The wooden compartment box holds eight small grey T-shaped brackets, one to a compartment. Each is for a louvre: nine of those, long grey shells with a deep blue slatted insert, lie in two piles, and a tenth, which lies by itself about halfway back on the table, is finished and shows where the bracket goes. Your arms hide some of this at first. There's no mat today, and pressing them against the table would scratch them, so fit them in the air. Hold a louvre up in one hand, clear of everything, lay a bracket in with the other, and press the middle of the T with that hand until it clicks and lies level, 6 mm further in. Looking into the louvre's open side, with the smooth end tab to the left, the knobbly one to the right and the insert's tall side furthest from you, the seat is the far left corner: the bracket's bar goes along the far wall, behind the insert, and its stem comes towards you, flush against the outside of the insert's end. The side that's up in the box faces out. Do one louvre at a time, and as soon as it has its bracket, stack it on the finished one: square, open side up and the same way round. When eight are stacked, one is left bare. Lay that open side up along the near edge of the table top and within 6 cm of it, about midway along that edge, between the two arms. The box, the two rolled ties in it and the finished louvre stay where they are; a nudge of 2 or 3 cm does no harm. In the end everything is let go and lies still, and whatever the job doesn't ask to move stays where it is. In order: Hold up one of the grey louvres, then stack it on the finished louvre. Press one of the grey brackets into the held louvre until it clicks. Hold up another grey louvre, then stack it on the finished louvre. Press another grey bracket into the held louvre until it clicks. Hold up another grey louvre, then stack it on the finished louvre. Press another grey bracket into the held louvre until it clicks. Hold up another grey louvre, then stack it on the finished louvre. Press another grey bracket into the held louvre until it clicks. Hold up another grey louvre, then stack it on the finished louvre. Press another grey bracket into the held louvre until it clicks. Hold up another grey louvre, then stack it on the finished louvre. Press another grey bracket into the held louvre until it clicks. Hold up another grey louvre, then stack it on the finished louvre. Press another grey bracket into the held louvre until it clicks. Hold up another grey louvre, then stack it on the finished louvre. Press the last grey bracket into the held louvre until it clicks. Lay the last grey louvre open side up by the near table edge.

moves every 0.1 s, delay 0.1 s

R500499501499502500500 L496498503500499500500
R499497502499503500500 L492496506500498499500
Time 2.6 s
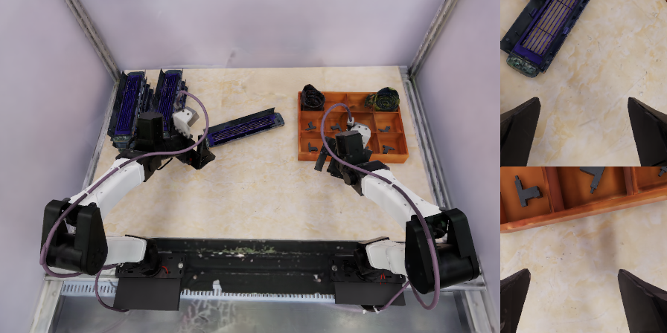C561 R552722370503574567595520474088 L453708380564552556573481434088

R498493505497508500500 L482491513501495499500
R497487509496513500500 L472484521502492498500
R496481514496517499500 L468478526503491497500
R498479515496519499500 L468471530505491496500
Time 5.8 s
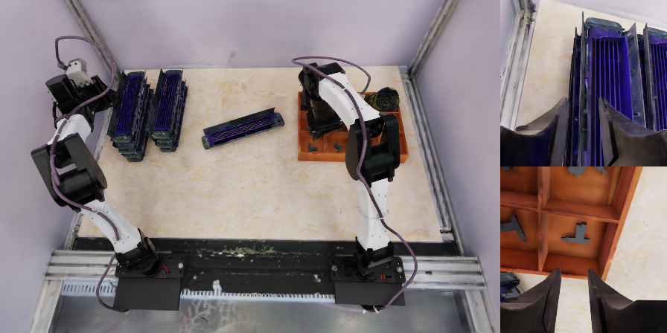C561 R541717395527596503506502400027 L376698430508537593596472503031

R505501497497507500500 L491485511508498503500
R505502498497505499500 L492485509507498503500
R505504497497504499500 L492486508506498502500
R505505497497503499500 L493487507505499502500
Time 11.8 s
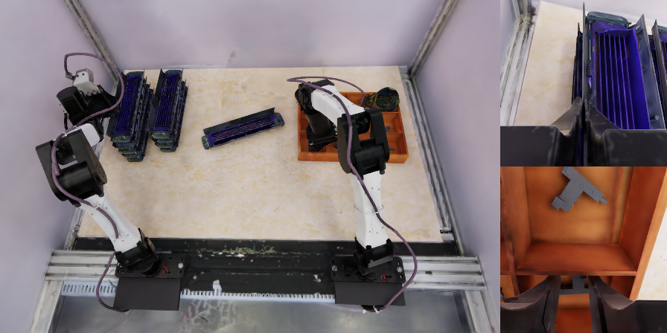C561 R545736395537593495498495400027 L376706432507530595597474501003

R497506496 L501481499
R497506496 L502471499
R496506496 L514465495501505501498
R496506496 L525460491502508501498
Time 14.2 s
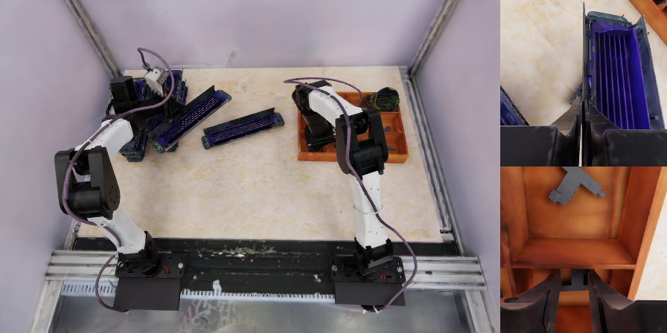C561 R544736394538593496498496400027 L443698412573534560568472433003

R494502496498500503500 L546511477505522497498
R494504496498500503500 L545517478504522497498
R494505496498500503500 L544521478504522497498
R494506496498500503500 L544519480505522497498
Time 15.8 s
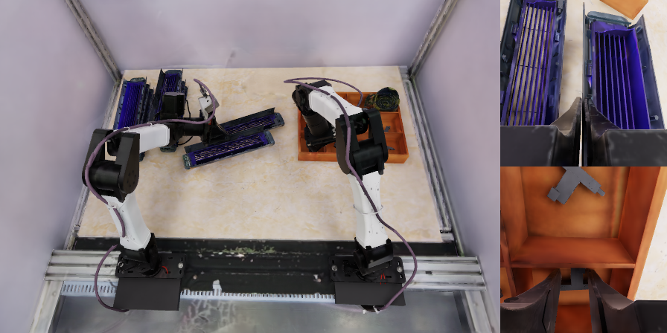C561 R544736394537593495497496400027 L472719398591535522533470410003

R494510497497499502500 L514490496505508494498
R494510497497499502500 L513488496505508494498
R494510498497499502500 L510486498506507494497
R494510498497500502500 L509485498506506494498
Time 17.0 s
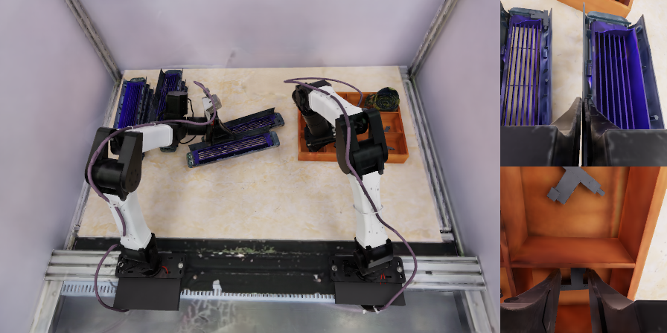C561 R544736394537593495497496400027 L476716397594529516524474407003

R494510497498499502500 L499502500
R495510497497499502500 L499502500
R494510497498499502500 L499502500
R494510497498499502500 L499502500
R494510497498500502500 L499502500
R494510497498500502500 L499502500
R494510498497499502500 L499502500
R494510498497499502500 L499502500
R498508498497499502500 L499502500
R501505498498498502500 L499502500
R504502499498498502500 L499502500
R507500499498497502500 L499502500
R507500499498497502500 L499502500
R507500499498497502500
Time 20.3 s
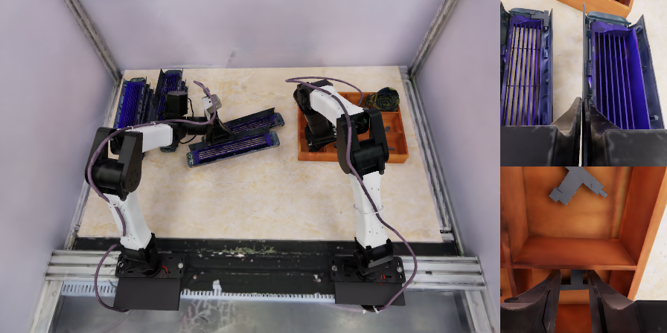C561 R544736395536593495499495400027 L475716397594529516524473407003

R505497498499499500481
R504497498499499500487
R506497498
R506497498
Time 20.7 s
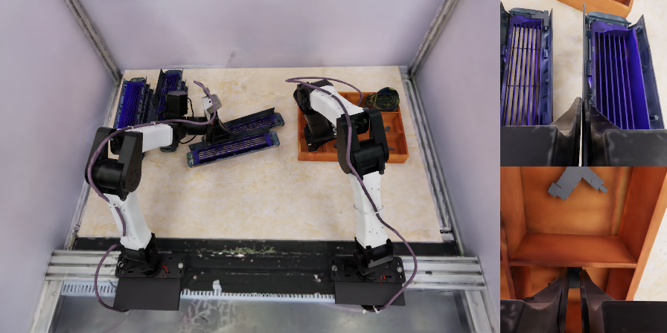C561 R543736394534594495501494400011 L475716397594529516524473407003

R505497498
R505493499
R505490499501501498500
R505478499502501499500
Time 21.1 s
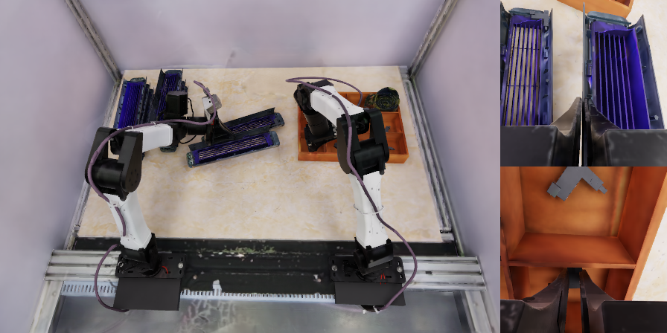C561 R543736394533594494501493400011 L475716397594529516524473407003

R504467502505501500500
R503450504506501500500
R502435508508501500500
R499432510508498500500
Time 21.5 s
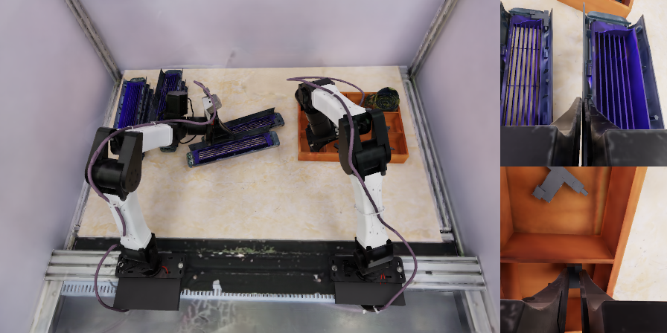C561 R544732391534594491502490400011 L475716397594529516524473407003

R497435509508494500500
R494447502507487499500
R490455500508481498500
R486462500509475497500
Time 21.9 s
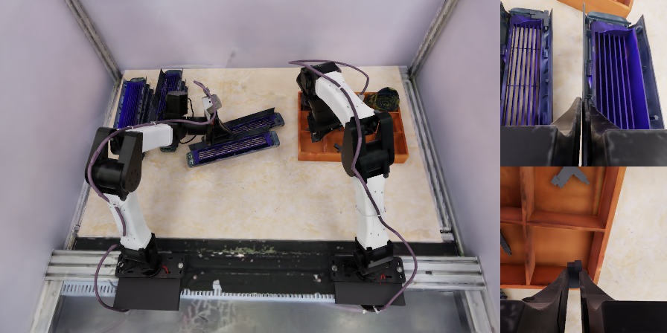C561 R543718392533594496507493401011 L475716397594529516524473407003

R482466502511472497500
R483472504512470496500
R483477508513470497500
R482478513514470497500
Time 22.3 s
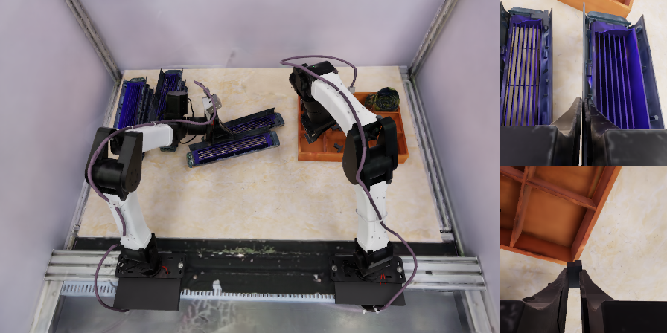C561 R538711388532595505533494406011 L475716397594529516524473407003

R480477515515470498500
R478476517515470498500
R477475517515470498500
R476474520516470498500
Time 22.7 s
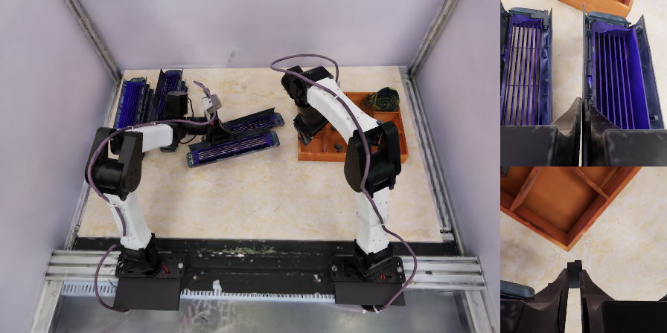C561 R533709386528595516559496419011 L475716397594529516524473407003

R475475520515470498500
R474474520515470499500
R472473520515470499500
R471472520515471500500
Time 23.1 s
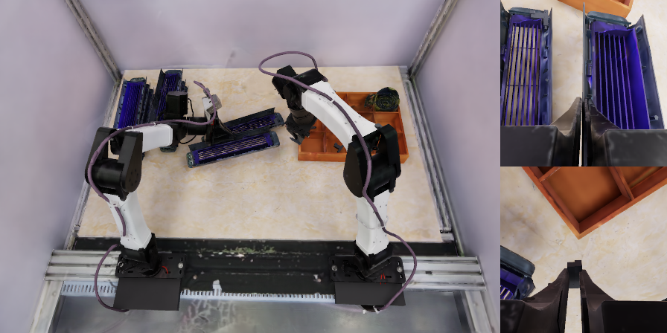C561 R527707387522594527580498440011 L475716397594529516524473407003

R469471519515470501500
R467471519515470502500
R465470520515470503500
R464470519515470504500
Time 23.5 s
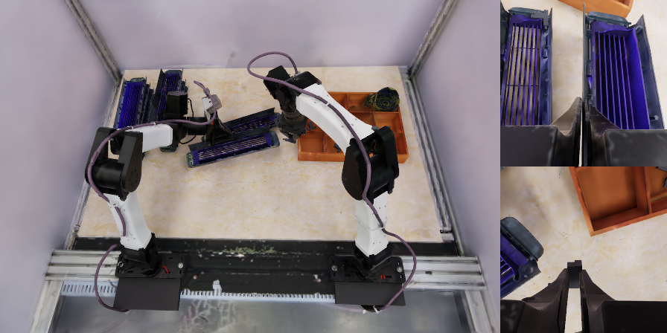C561 R521706388516593534594497465011 L475716397594529516524473407003

R463470519515470505500
R462469519515470505500
R462470519516470506500
R463473519516471507500
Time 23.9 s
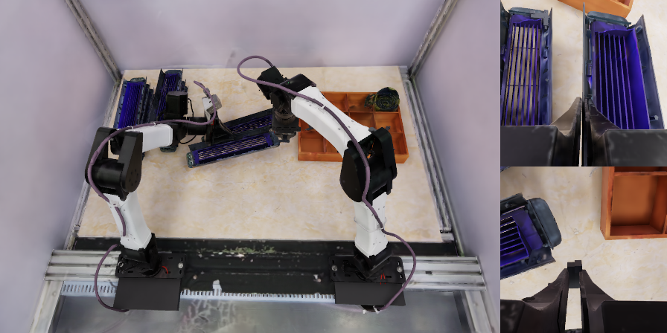C561 R515705388506592538600497494011 L475716397594529516524473407003

R463477519516473507500
R470484518515480507500
R475489516513487507500
R479490516512492507500
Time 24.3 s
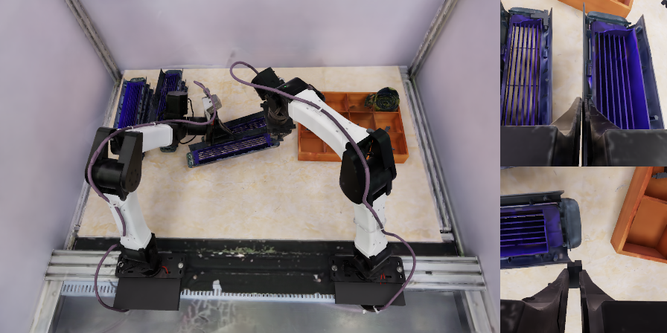C561 R509706389495591540598498517011 L475716397594529516524473407003

R480487517512496508500
R481482518513497508500
R482483517512499508500
R483483516512499508500
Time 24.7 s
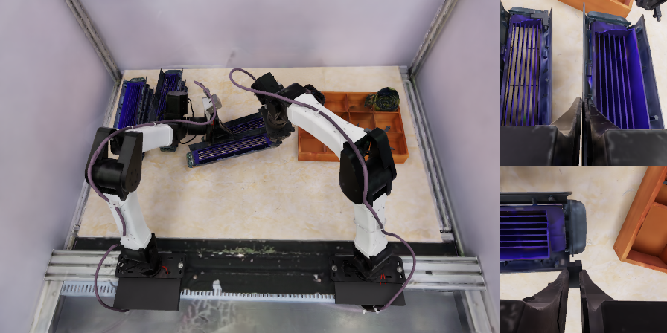C561 R509710389493591540597498522011 L475716397594529516524473407003

R483484516512500508500
R483484516512500508500
R483480517512500508500
R483477517512500508500
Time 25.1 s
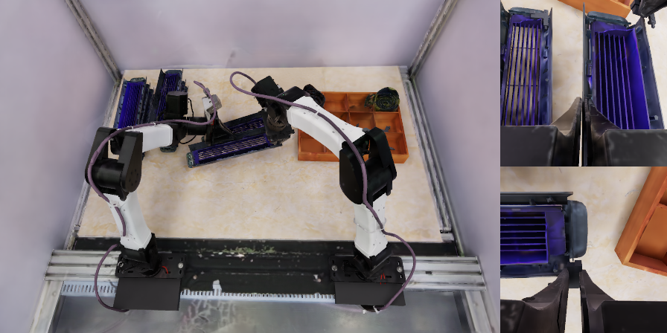C561 R509712389493591540597498523011 L475717397594529516524473407003

R483476517512500508500
R484476516512500508500
R484476515511500507500
R486478514510500507500
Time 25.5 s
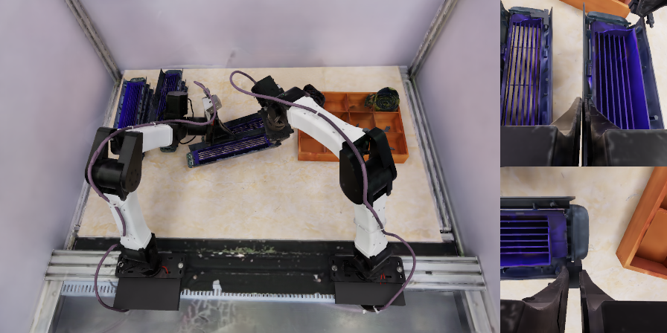C561 R508711390491590542597499523011 L475717397594529516524473407003

R488483511508501505500
R492489510506501504500
R496494507504501502500
R498496505
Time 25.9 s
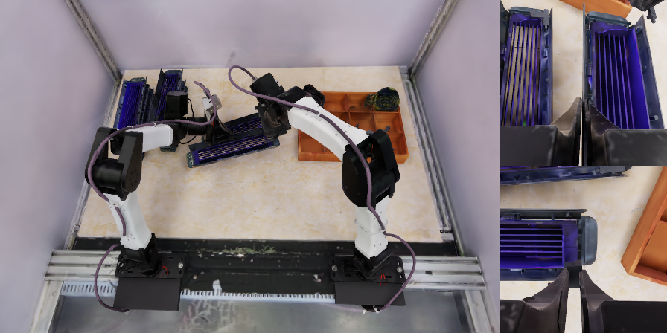C561 R504707392486586548597502524011 L475717397594529516524473407003

R500497503
R501498501
R501498501
R501498501
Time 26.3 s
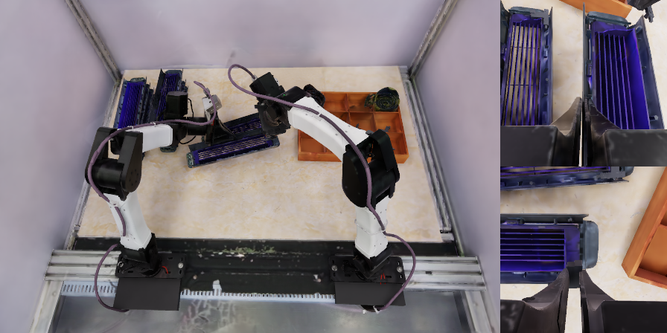C561 R504707393486586549597502524011 L475717397594529516524473407003

R501498501
hold
hold
hold
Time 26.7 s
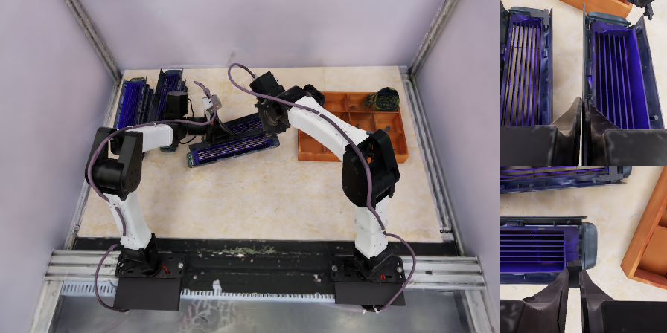C561 R504706393486585550597502524011 L475717397594529516524473407003

hold
R500505497497500500500
R499509494495499499500
R499509494495499499500
R499514493494499499500
R499518493493499499500
R499521492492498498500
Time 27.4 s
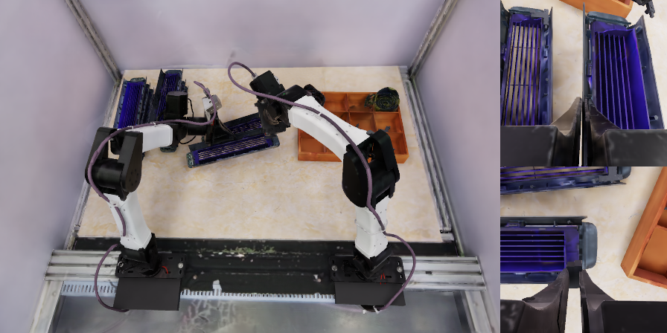C561 R504706393486585550597502523011 L475717397594529516524473407003

R498522492492498498500
R498525492492498498500
R498528493491498497500
R498528493491498497500
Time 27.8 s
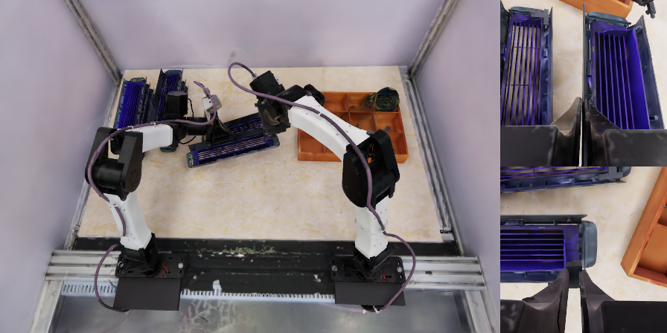C561 R504706393487586550597502523011 L475717397594529516524473407003

R498527493492498498500
R498524493492498498500
R498521493493498499500
R498521493493498499500
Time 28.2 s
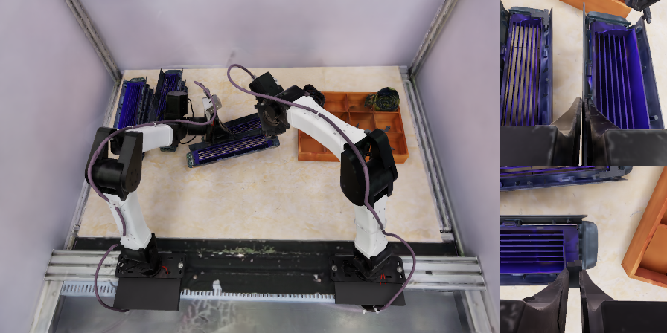C561 R504708393487587548597501523011 L475717397594529516524473407003

R498521493493498498500
R499520494494498498500
R500515495495499498500
R501507496497499499500
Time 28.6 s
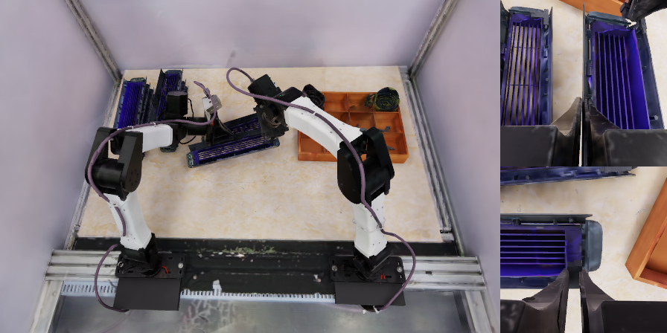C561 R503712392487589544597502524011 L475717397594529516524473407003

R501502497
R502501498
R502500498
R502500498
R502500498
R502501498
R502500499
R502500499
R502500499
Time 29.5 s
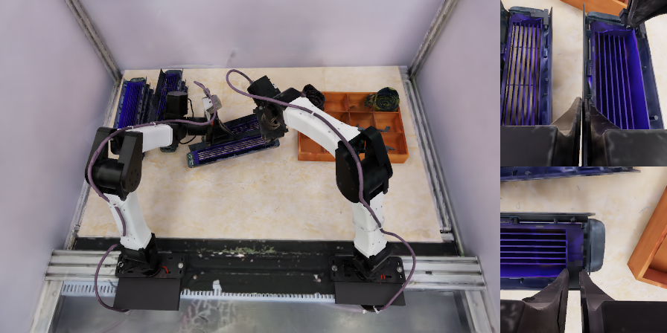C561 R503713391487589543597502524011 L475717397594529516524473407003

hold
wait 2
R501501500
hold
R501502500500500500508
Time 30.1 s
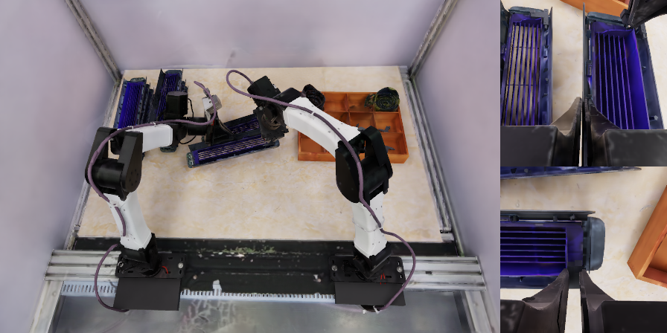C561 R503713391487590542597502525011 L475717397594529516524473407003

R501501500500500500508
R501501501500500500507
hold
hold
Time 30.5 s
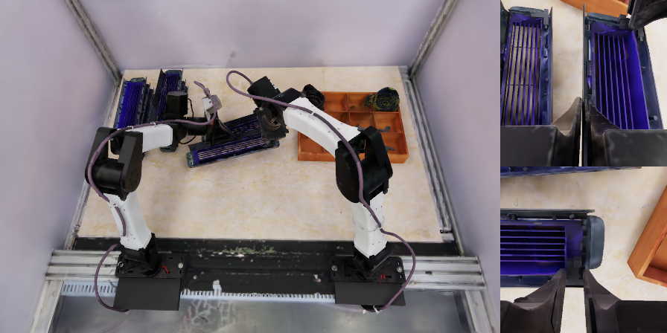C561 R504713391488590542597502525018 L475717397594529516524473407003

hold
R500497501501500500500
R499494501502500501500
R499487501503500502500
R500480501505500503500
R501477499505500503500
R501475498504500504500
R500480499503500503500
R500489499501500502500
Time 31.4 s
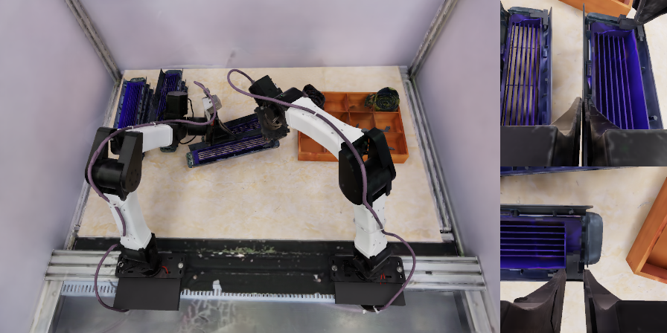C561 R504711390487589543597503525018 L475717397594529516524473407003

R500494499
R499497501501500500482
R499499501500500500482
R499499502501500500490
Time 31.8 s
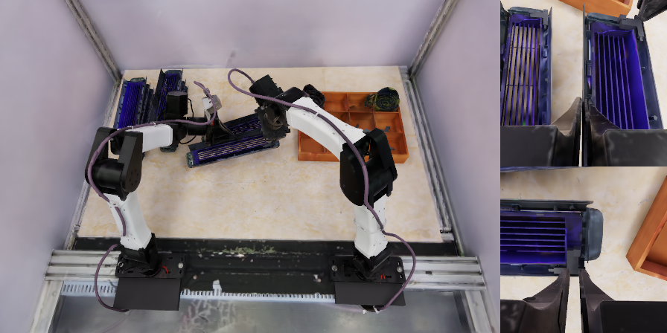C561 R504710389486590542597503525005 L475717397594529516524473407003

R499499502
R498498503
R498498503
R498498503
R498498503
R498498503
R498498503
R498498503
R498498503
R498498503
R499498503
R499498503
R498501504
R497503504
R497508504499500500500
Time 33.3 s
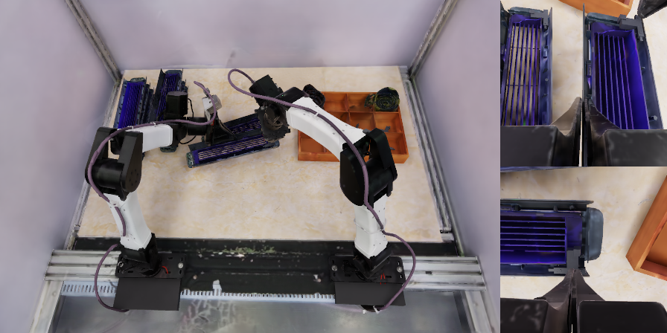C561 R504710389486589543597503525000 L475717397594529516524473407003

R497513503
R497518502496500498500
R497519501496500498500
R497515500496500499500
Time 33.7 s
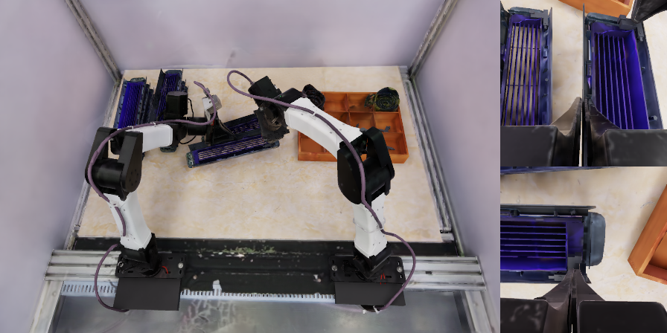C561 R504713390487590542597503525000 L475717397594529516524474407003

R498515498496500499500
R498517497495499499500
R497520497495499499500 L501498499
R497520496494499499500 L501498499
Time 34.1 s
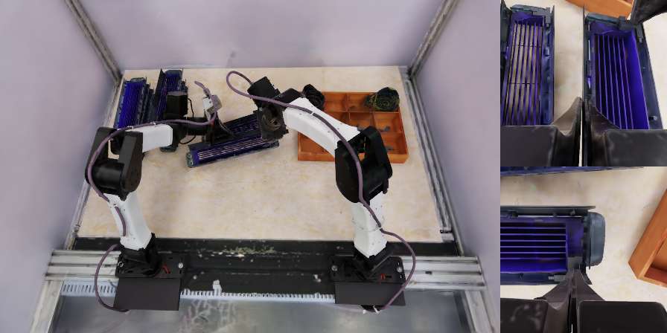C561 R503714391487590542597502525000 L475717397594530517525474407004

R497521496494499499500 L501497499
R497522495493499499500 L502497499
R497520495494499499500 L502497498
R498517495494499499500 L502497498
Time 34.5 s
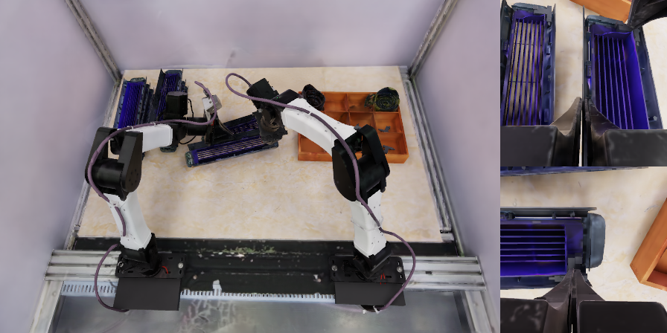C561 R503716391488591540597502525000 L475717397594531517526474407004

R499515495495500499500 L502497498
R499514495495500499500 L502497498
R499513495495500499500 L502497498
R499513495495500500500 L502497498
R499513495495500500500 L502497498
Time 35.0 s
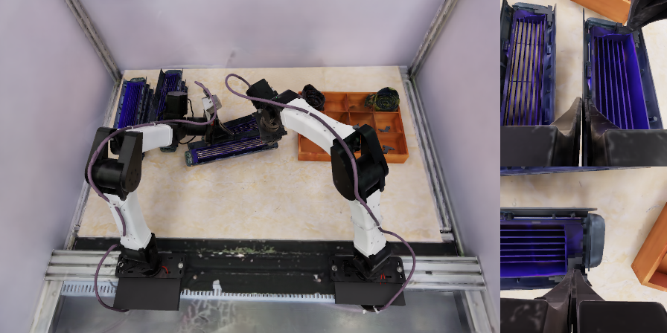C561 R503717391488591540597502525000 L475718398593531518526474407003

R500512494496500500500 L503496498
R500510495496500499500 L502495498
R501509495497500499500 L502494498
R501508495497500500500 L502494498
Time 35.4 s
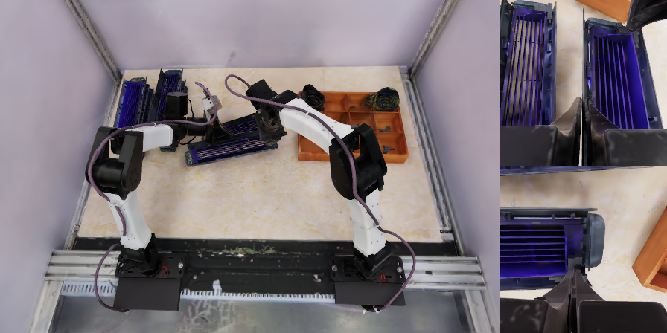C561 R503718391488591539597502526000 L475718398593531517526473407003

R501508495 L502494498
R501508495497500500500 L502494498
R501508495497500500500 L502494498
R501508495 L502494498
R501508495 L502494498
R501508495 L502494498
R501508495 L502494498
R501508495 L502495498
R501505495 L502495498
R501501495499500500500 L502495498
R502491496501500501500 L502495498
R504480497503501502500 L502495498
R504468497504501502500 L502495498
R504457498505501502500 L502495498
